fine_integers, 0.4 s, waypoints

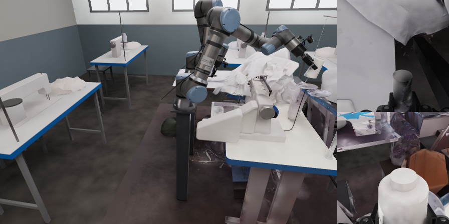R 777 -212 414, 70 -36 -62, -39 -92 9, 59. L 187 495 94, -31 3 -95, -3 -100 -2, 26. Camera 144 -1607 812, -17 86 -48, 98 18 -2
77665,-21153,41379,25823,-4664,12087,5939,18722,49457,9434,-30745,378,4932,2554

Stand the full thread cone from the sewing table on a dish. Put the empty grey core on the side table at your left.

78392,-19702,41197,25465,-5010,12980,1981,16312,51635,7668,-30712,229,5478,30
